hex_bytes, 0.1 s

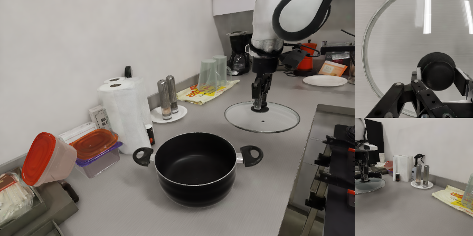R 259 273 586, 0 100 0, -65 0 -76, 45. Camera 445, -5 45 89, 99 12 0

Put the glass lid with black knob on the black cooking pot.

7E28557F0800800800F08
